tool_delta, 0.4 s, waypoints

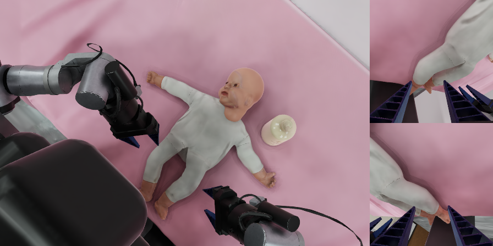R 61 1059 -23, -40 86 31, 8 37 -92, 60. L -105 1035 135, 32 88 -36, 95 -32 8, 58. Camera 1136, 0 98 18, 100 0 0

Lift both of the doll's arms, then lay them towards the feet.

R572506465513509547500 L590509473494502458501
